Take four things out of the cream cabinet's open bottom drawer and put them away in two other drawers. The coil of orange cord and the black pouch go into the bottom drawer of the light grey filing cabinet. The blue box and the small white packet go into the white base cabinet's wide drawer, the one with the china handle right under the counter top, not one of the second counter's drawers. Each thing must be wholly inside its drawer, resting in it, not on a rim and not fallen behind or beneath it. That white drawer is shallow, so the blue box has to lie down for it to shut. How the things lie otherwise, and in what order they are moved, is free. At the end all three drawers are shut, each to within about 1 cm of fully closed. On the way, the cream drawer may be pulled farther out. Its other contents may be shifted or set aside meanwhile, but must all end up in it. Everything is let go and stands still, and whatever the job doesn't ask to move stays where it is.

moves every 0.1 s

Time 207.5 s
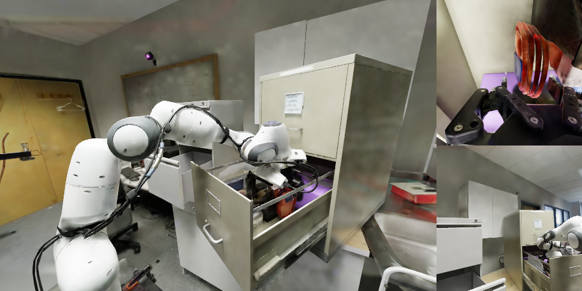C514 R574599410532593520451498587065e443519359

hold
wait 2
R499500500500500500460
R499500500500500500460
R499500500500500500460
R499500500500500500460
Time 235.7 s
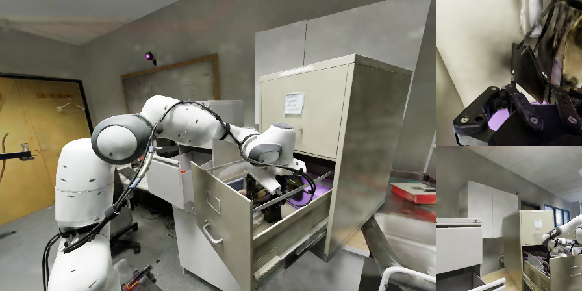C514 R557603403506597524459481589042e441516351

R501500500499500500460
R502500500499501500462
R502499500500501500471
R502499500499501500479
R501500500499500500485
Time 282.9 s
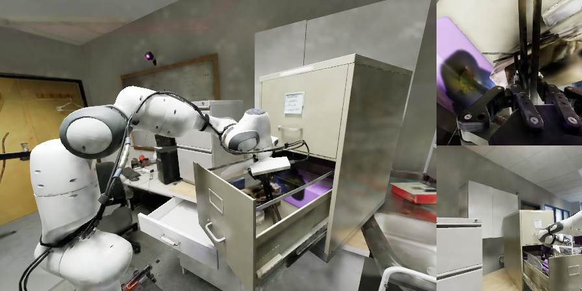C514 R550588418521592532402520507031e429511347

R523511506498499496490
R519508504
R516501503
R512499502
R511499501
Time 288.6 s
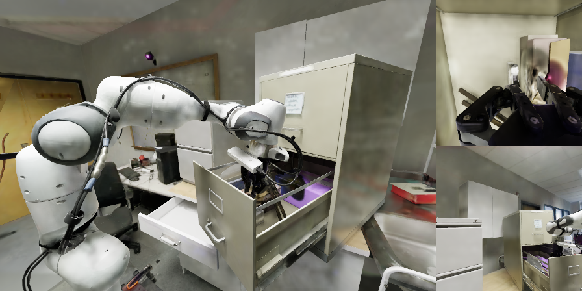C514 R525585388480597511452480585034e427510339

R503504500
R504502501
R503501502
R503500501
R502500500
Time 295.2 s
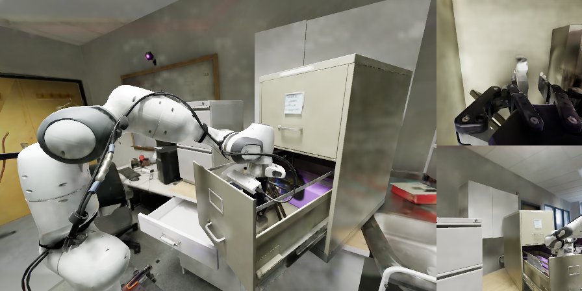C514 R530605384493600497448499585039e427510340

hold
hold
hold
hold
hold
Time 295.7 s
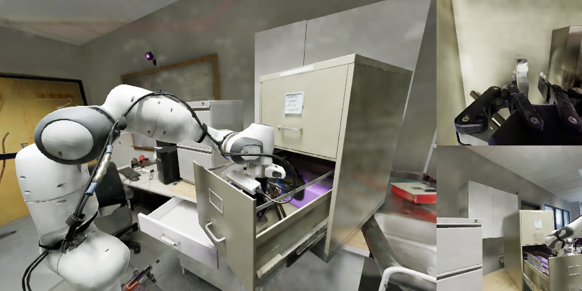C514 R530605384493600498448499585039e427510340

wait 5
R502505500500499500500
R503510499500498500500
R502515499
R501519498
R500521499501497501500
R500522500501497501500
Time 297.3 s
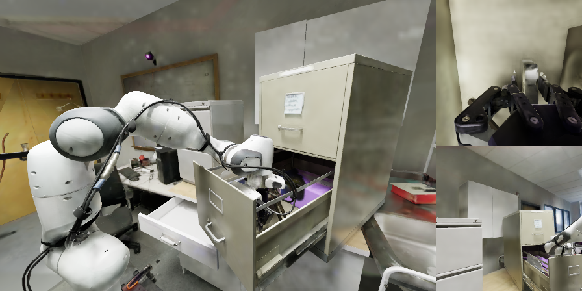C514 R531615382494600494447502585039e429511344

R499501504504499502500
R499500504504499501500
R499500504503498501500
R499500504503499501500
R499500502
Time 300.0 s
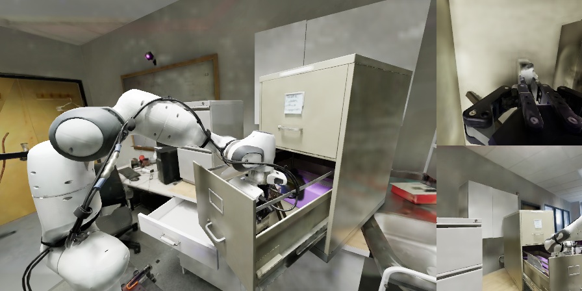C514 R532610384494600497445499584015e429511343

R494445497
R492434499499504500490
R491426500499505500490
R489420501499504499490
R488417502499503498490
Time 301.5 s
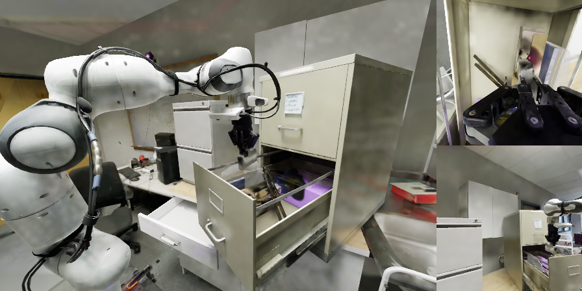C514 R522547394505600505438499578015e420509329

R495492492
R495493492
R495493492
R496493493
R497494495
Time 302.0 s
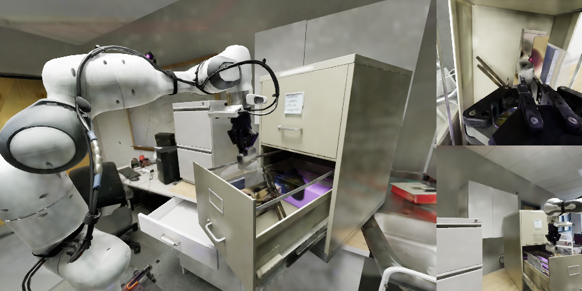C514 R521546393506600503438502579015e420509329

R498497497
R499499498
hold
R501502500
R501502500
R501502500
R501503500
R501503501
R501503501
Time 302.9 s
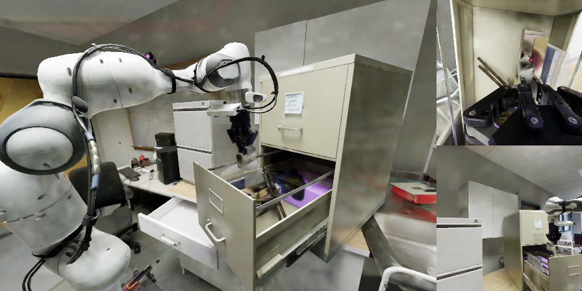C514 R520545392506600503439502579015e420509328

R501502501
R501502501
hold
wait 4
R493499506501499499490
R485498511501498498490
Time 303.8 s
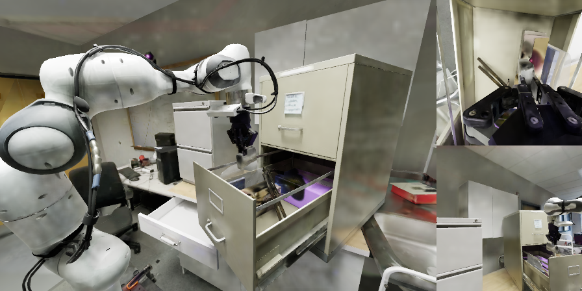C514 R520545393506600502439502579015e419509328

R467496523502496497490
R453494532502495496490
R438492540503494494490
R429492545503493493490
R424495547503492493490
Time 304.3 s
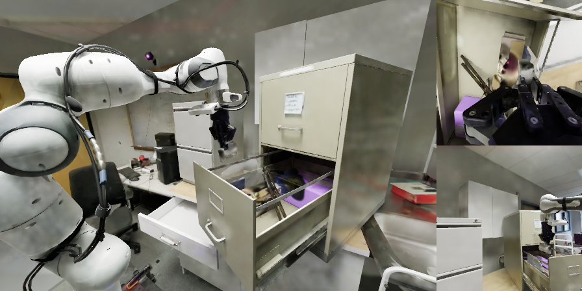C514 R501542407510599503433504574015e414509324

R423498548504492493490
R425506548504492494490
R428513548503492495490
R432524549502492496490
R436532550502492498490
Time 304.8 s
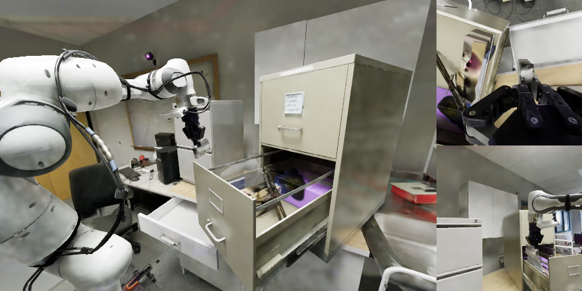C514 R472545427515599507425507565015e409509320

R439541551502492500490
R441546551502492502490
R442550553502492503490
R443551554502493504490
R443552555502493504490
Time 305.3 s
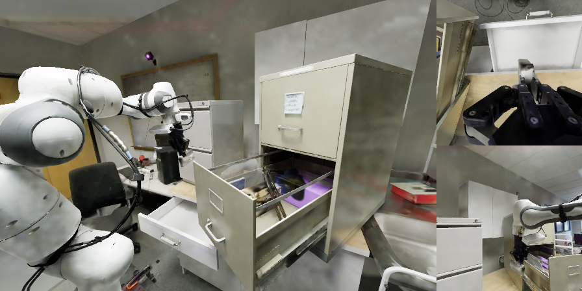C514 R450563446515599509417507556015e409508325

R442551555502493505490
R443551555501493505490
R443551555501493505490
R445555553501493505490
R447559552501494505490
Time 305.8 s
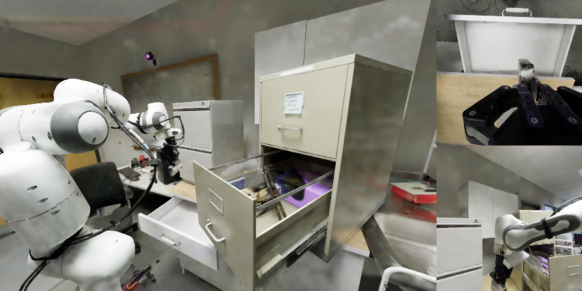C514 R429583465510599510411504546015e410508339

R452565548500495506490
R455570544499496506490
R461575540499498507490
R465579536498499507490
R471583531498500508490
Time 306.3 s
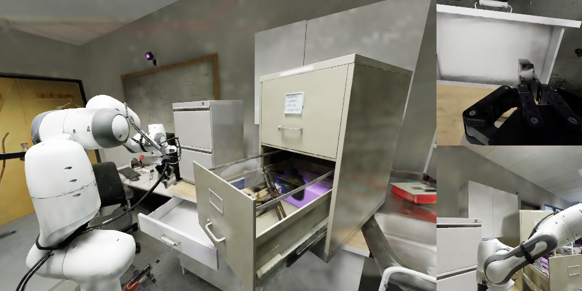C514 R414611478503600508409500541015e410511358

R475585527498500508490
R480587523498501508490
R483588519497501508490
R485588518497500508490
R487587518497500508490
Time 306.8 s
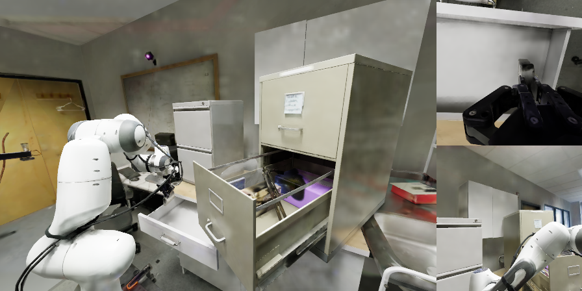C514 R407645483495600503409494542015e411520378

R488581520498500507490
R490576521498500507490
R491564521499500506490
R492554520499500506490
R494541518500500504490
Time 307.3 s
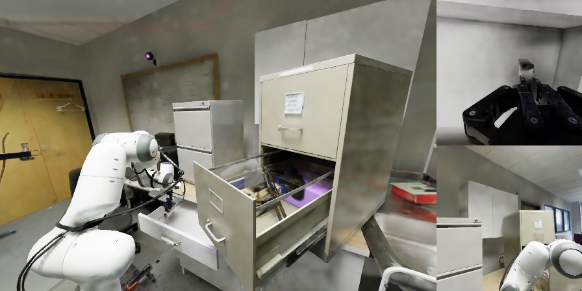C514 R404673486489599498410491543015e413534394

R495532516501499503490
R497526514502499503490
R497524512
R498520510
R499518509
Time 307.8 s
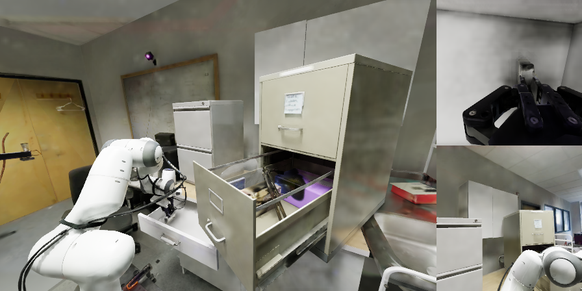C514 R404683487487599498411489543015e414540400

R498511509
R498506509
R498502508
R499502507
R499502506
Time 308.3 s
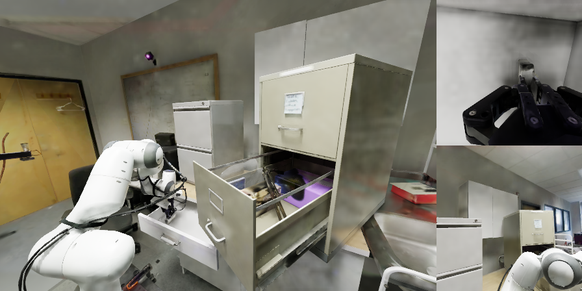C514 R404685488487599499411489543015e414542401

R499502506
R499502506
R499502504
R500502502
hold
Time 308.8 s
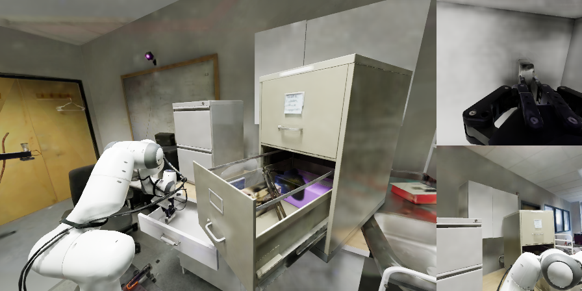C514 R403685490485599500410487543015e415543402

hold
hold
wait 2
R500501500499500499536
R500501500499500499536
R500501500499500499535
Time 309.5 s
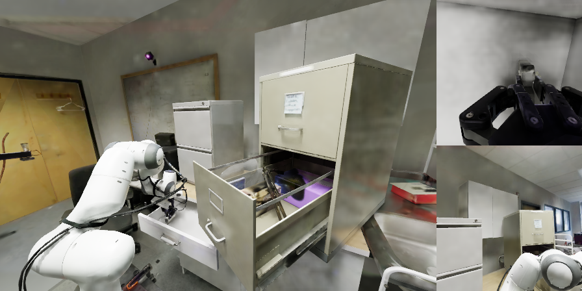C514 R403686489485599499410487543029e414543402

R501498500500500499526
R501486501500500499517
R501475501500501499509
R501454499
R501435496
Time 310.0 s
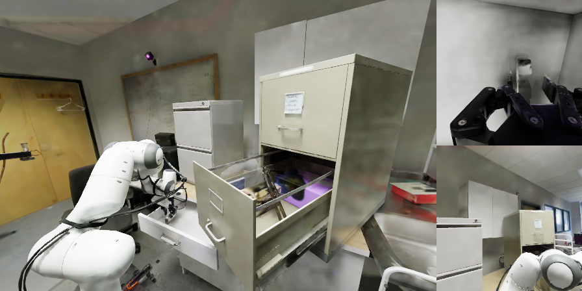C514 R403683492486599501410487542051e414542401

R501417492
R502406488
R505402484497502500500
R508403480496502500500
R513404477496503500500
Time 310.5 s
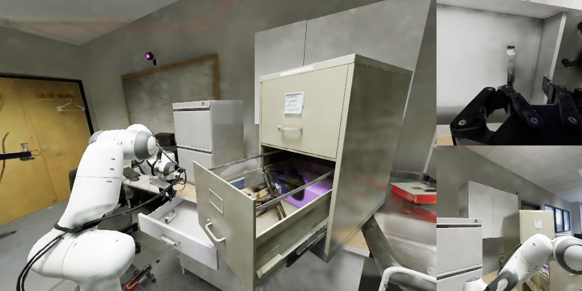C514 R404651494486599501410487541051e413529389

R517405475495503500500
R521404476495504500500
R524404477495504500500
R527405477495504501500
R529407476495504501500
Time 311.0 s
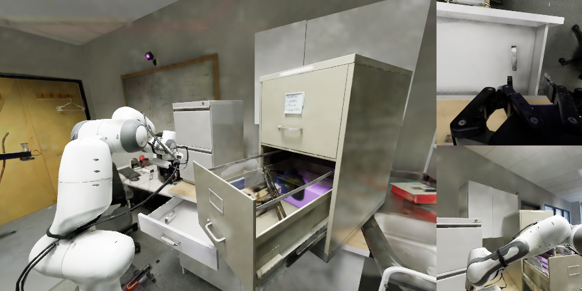C514 R412617490486599499411488543051e414519375

R532410473495505502500
R534413469495505502500
R539418463496504503500
R542421458497504504500
R546427451498504504500
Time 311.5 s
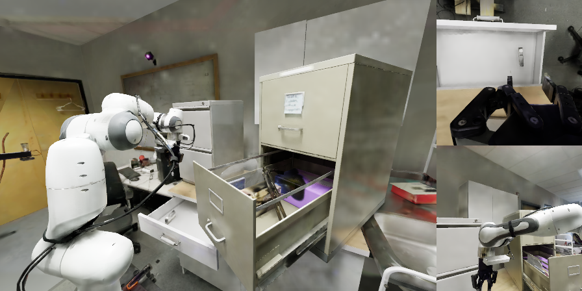C514 R426586481483599497413487548051e415514365

R548431446499504505500
R550437441500504506500
R551442437501504506500
R552447434501504506500
R551450432501505506500
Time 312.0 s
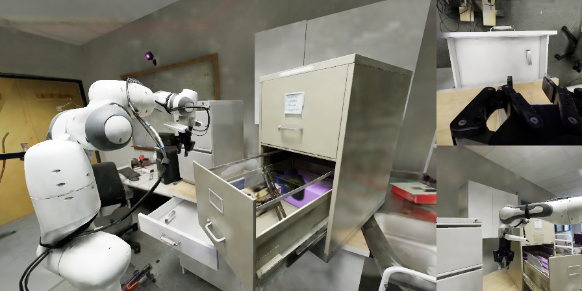C514 R447564463478597501417481553051e417510354

R550451432501505507500
R550452433501505507500
R550453433501505507500
R550454434502505507500
R551461432502507508500
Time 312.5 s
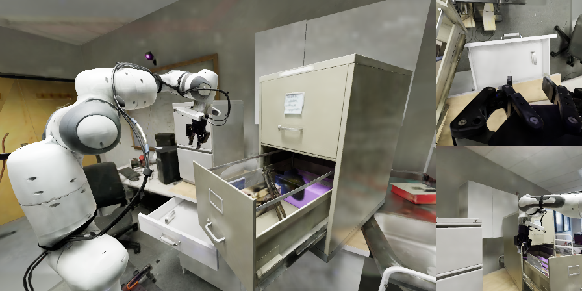C514 R469547440471595507423472558051e419509345

R551467430502508508500
R551480426503511510500
R550490424503514511500
R545500425503515511500
R541506427503516511500
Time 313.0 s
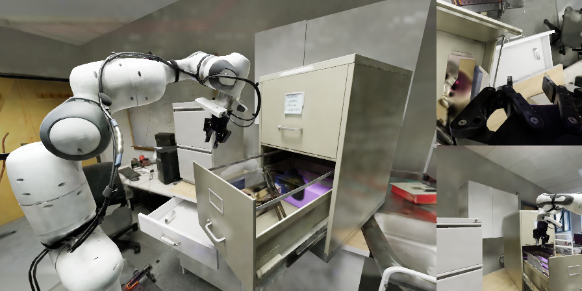C514 R491541415463591517437462567051e423509341

R532514437503514511500
R525521447504512512500
R515533461505508513500
R509542472506505513500
R503551484508502513500
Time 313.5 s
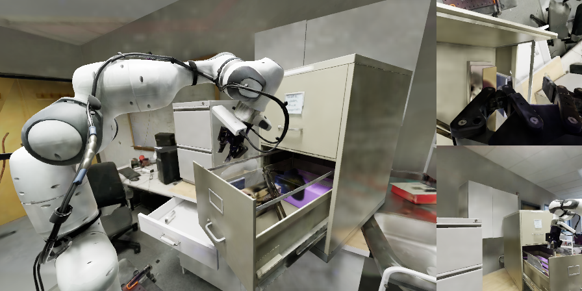C514 R502550398455584528451450571051e426509338

R500557492509500513500
R496557500510500512500
R493556503510500511500
R489549509510500509500
R485542512510500508500
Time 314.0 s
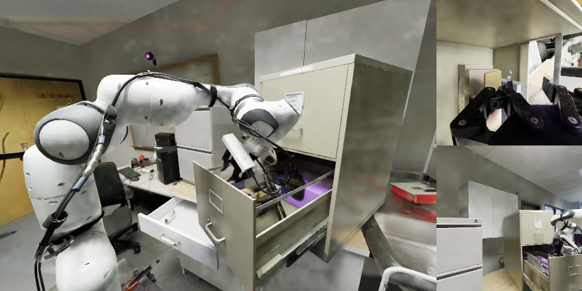C514 R502571400443574537458436564051e429510340

R482535515510501507500
R480531517509501506500
R480526517507501504500
R480523517504501503500
R481518515502501502500
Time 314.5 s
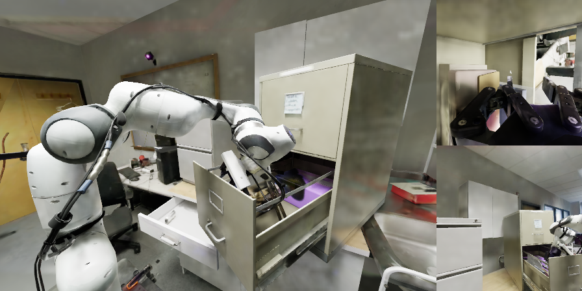C514 R498582407439567543462428558051e430511342

R483514512
R486508506
R489503502
R491500499
R492498498
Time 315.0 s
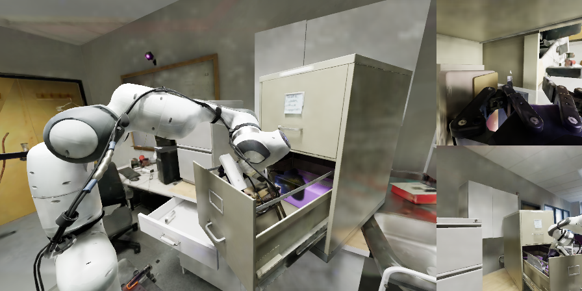C514 R496585410439566543462428558051e430511342

R492498497
R492498497
R492498497
R494498498
R496499498
R498500498
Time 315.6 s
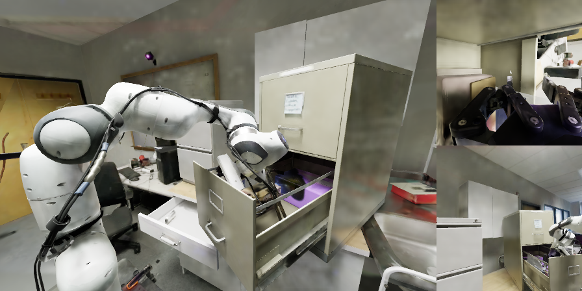C514 R494584409439566544463427557051e428510340

R500500499
hold
hold
hold
R502501500
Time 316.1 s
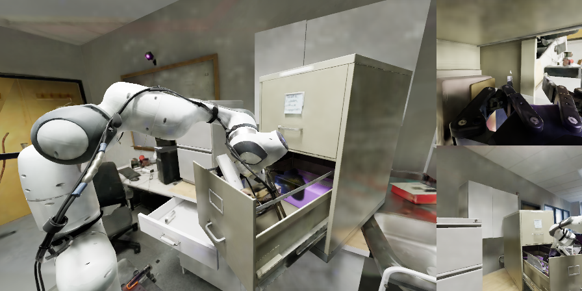C514 R493584409439565545463427557051e427510340

R502501500
R502501500
R502501500
R502501500
R507501503501501499500
R513501506501502497500
R519501511502504496500
R523500514503505496500
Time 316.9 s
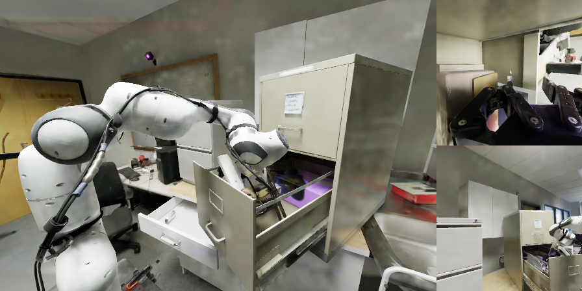C514 R496585410442567546463428558051e427510340

R525498517504506496500
R526498519504506496500
R528498520504506496500
R530499520504505496500
R532499522503505496500
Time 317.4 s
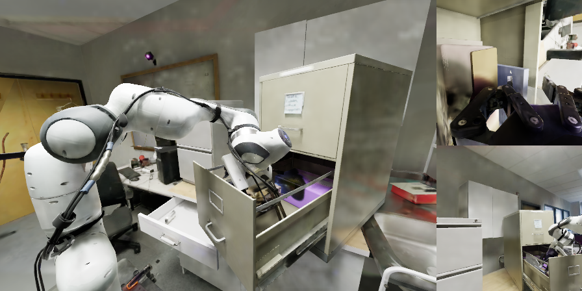C514 R504585415450568553463428558051e429510342

R534499523503505497500
R536500524503505497500
R537500524503505497500
R536500523503504497500
R535500523503504497500
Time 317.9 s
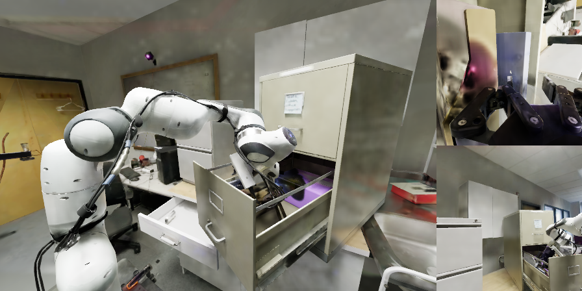C514 R515585423457569558463427558051e434512347

R530499519503503497500
R525499516502502498500
R513499505
R504498497
R498496493502500500485
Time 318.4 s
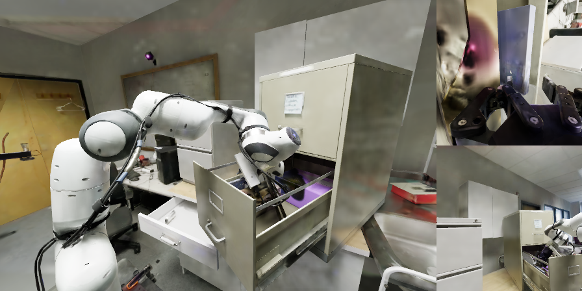C514 R522585426460569560463428559051e437514350

R494494492502500500485
R490492494503500500488
R486490496503499500500
R486492497503499501500
R488494497
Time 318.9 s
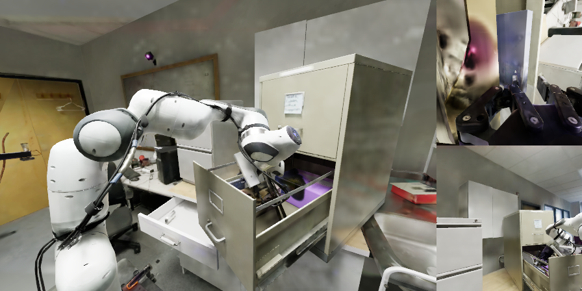C514 R522583425461568562464427558036e436514349

R489496498
R491498499
R491498499
R491498499
R492497499
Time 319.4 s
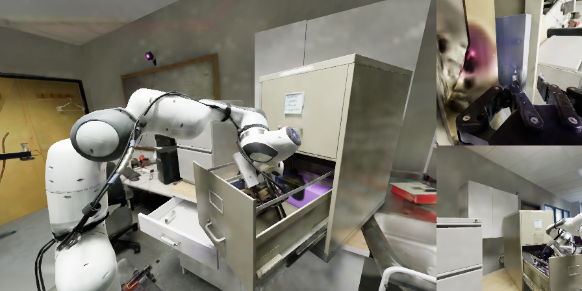C514 R520583425460568562464426558036e436513348

R494497499
R496498500
R498499500
hold
hold
